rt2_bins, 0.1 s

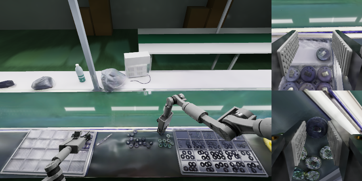R 542 -180 28, 0 0 -100, 71 -71 0, 27. L 490 341 98, 79 -2 -62, -2 -100 0, 42. Base. Camera 59 1 875, 74 1 -68, 1 -100 0

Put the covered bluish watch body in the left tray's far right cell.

0 125 129 132 128 129 127 181 128 128 128 128 128 128 113 128 128 128
